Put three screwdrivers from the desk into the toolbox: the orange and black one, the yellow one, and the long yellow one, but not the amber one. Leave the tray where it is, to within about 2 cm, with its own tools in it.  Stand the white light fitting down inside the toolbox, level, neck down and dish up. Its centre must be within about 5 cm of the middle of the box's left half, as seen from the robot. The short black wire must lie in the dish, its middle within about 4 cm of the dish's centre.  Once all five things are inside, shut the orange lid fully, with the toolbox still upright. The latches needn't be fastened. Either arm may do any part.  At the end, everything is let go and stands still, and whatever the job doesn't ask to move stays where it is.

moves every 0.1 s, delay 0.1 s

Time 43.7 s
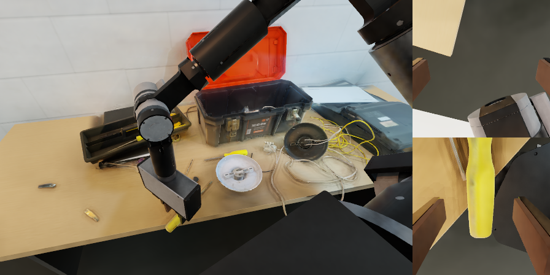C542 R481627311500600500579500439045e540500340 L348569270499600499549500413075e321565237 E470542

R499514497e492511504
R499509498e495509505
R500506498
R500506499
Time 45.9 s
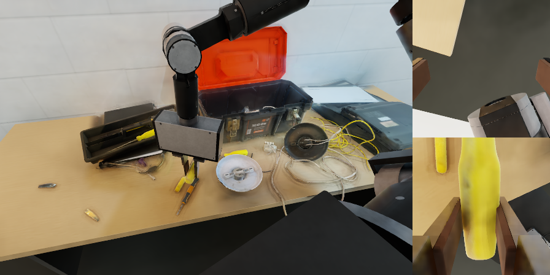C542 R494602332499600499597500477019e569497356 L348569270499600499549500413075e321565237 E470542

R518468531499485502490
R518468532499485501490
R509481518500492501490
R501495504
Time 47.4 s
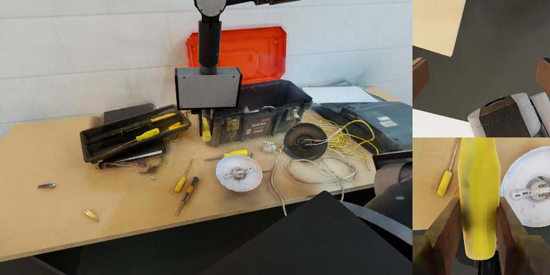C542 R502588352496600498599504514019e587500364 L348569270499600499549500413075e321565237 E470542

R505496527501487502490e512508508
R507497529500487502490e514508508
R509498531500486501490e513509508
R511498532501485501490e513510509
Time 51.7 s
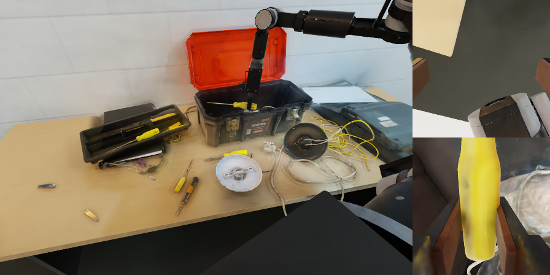C542 R545611414497600492527509596019e619529379 L348569270499600499549500413075e321565237 E470542

R500512500
R500514499
R500514500
R500514500
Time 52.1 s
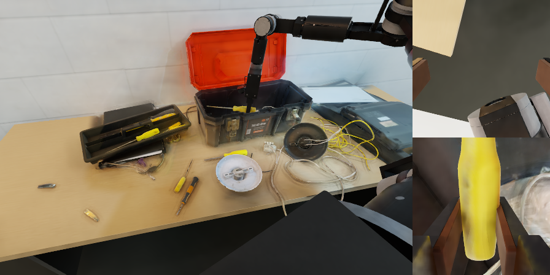C542 R545616414497600492527509596019e619531379 L348569270499600499549500413075e321565237 E470542

R500514500
R501509500
R501509500
R500513500
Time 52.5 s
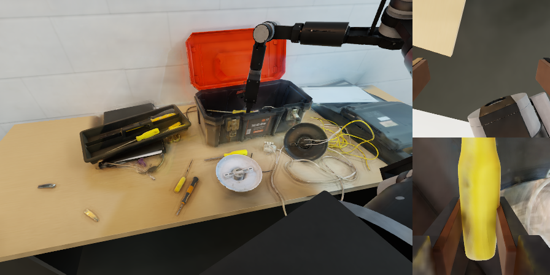C542 R545622414497600492527509596019e619533380 L348569270499600499549500413075e321565237 E470542

R500515499
R500514499
R500514500
R500514500
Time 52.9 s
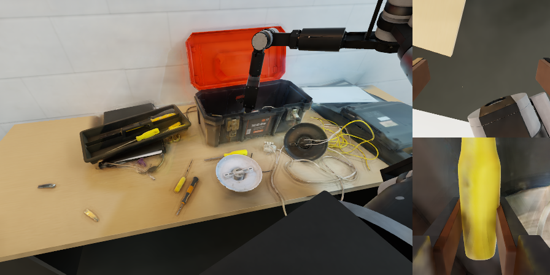C542 R545628414497600492527509596019e619535381 L348569270499600499549500413075e321565237 E470542

R501509500
R501506500
R500506500
R500505500
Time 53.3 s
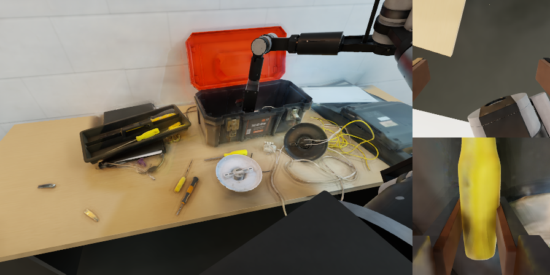C542 R545630414497600492527509596019e619537382 L348569270499600499549500413075e321565237 E470542

R500504500
R500502500499500499514
R500500500499500499509
R500500500
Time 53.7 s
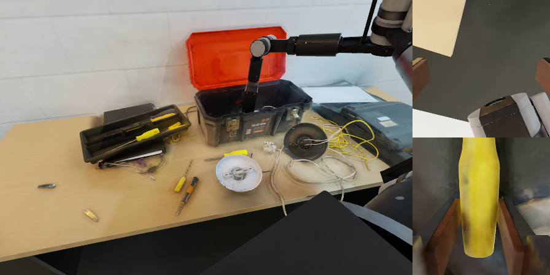C542 R545631414498600491527509596030e618537382 L348569270499600499549500413075e321565237 E470542

hold
hold
hold
hold
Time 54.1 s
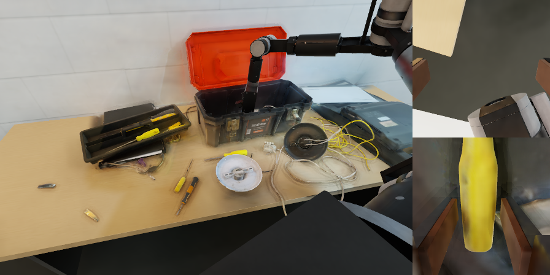C542 R545629414498600491527509596028e618535381 L348569270499600499549500413075e321565237 E470542

R500476499
R499452498
R494444495501493501500
R491445491502486501500
R489445487502483501526
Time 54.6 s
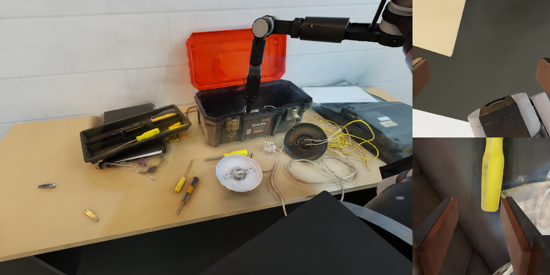C542 R544610411499600491516509598028e617528379 L348569270499600499549500413075e321565237 E470542

R487446485501482501526
R487447484501482501508
R487447484502482501500
R487447484502482501500
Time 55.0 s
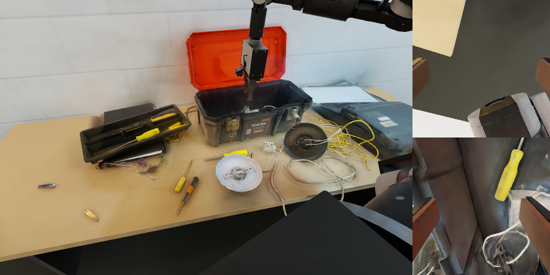C542 R538584404501600493485507599054e613518375 L348569270499600499549500413075e321565237 E470542

R487447484501482501500
R492469491501490501500
R497492498
hold
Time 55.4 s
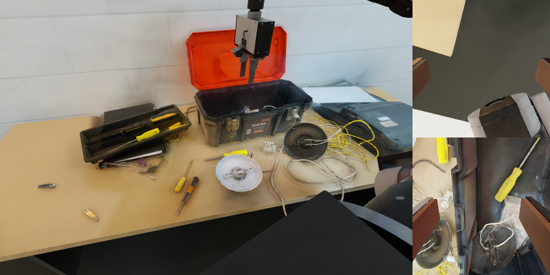C542 R535574400500600494473506596054e608513373 L348569270499600499549500413075e321565238 E470542

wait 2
R485508491501495499500e489501502
R447532465504481498500e460503506
R411561426506465497500e427508507
R401580386505454498500e406516503
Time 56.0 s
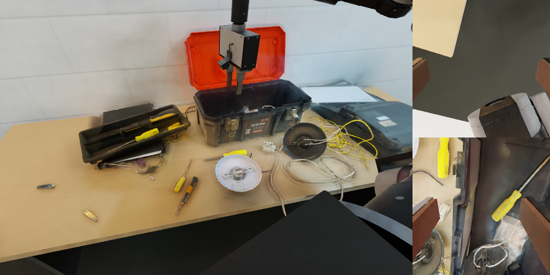C542 R508592378503600502440500580054e592515374 L348569270499600499549500413075e321565237 E470542

R446549424502472499500e442512500
R463546415499473500500e446515496
R459557386497464503500e433521491
R478542407496472501500e448518491
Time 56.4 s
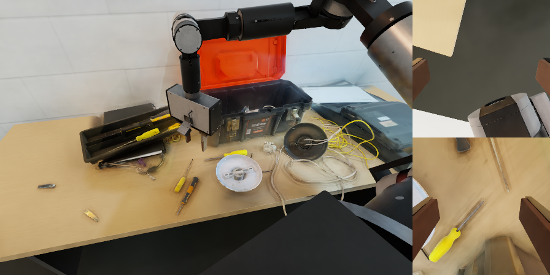C542 R489613338500600501411500545054e568520373 L348569270499600499549500413075e321565237 E470542

R495516462498489500500e479508496
R499503493
hold
hold
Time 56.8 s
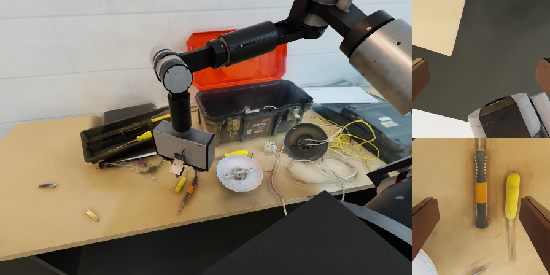C542 R489616333500600500408500540054e560524372 L348569270499600499549500413075e321565237 E470542

hold
R501506501500500500473
R502512503500500500473
R502513504500500500489
R502513505
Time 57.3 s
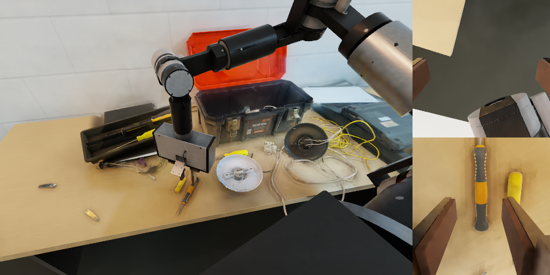C542 R489620334500600500408500540029e561526373 L348569270499600499549500413075e321565237 E470542

R502514505
R502511503
R501511502
R500513501
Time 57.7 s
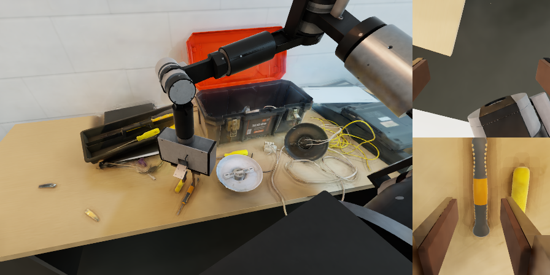C542 R490624335500600500408500540028e561528374 L348569270499600499549500413075e321565237 E470542

R501514501
R501514501
R501514501
R501512501
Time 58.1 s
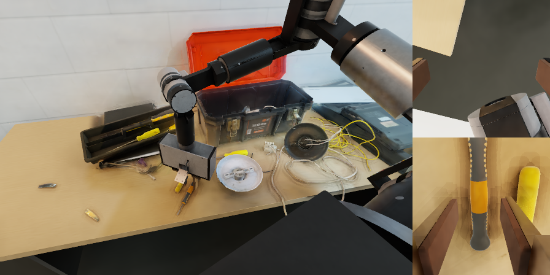C542 R490631336500600500408500540028e560531375 L348569270499600499549500413075e321565237 E470542

R501509500
R500507500
R500505500
R500504500
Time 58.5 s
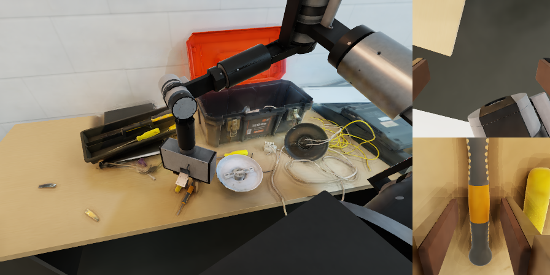C542 R490633336500600500408500540028e559533376 L348569270499600499549500413075e321565237 E470542

R500502500500500500472
R500501500500500500472
R500501500500500500488
R500500500500500500488
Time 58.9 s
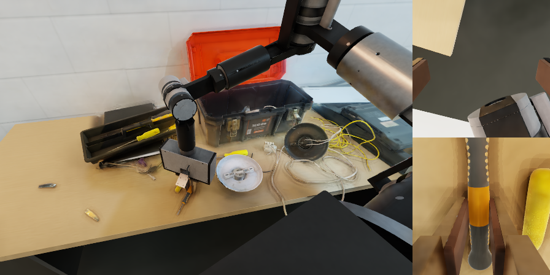C542 R490632336500600500409500541012e563530376 L348569270499600499549500413075e321565237 E470542

R500500500500500500488
R504480509501504501490
R508460518502508502490
R513457529504513504490
R516461537506516504490
R517462540506517504490
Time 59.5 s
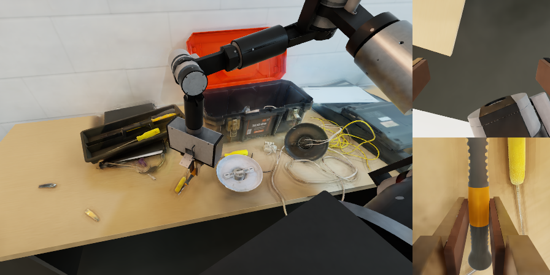C542 R495617347496600506417494555012e572522375 L348569270499600499549500413075e321565237 E470542

R518462540506517505490
R518463540506517505490
R518463540506517505490
R518462540506517505490
